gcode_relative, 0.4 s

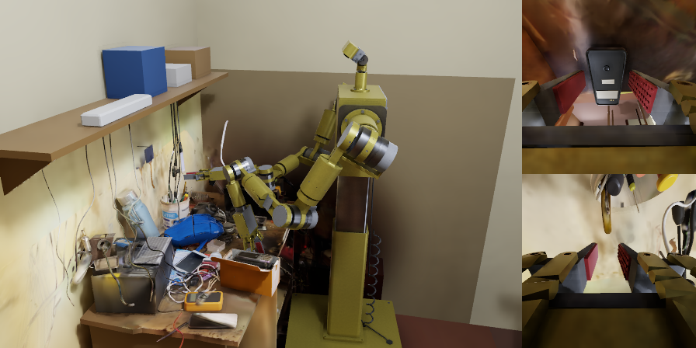R 712 -76 223, 99 2 -13, 0 99 11, 29. L 350 248 29, -33 8 -94, -20 -98 -1, 60. Camera 126 1768 928, 13 -93 -34, -99 -14 0

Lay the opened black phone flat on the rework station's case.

T1 G91 G1 X0.0 Y0.0 Z0.0 A0.0 B0.0 C0.0 S30.5
T2 G91 G1 X-0.2 Y0.0 Z-8.6 A0.0 B0.0 C0.0 S61.8
